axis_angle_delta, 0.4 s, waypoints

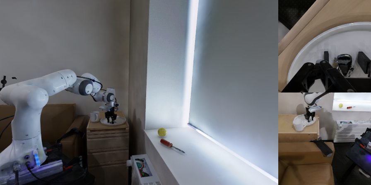R 742 235 56, -1 1 -100, -8 100 1, 56. Camera -214 -837 553, 79 60 -13, 61 -80 2

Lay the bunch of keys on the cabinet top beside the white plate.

position: 0.6 0.2 0.0; rotation: -0.34 -0.91 -0.24 0.7; gripper: 5.6
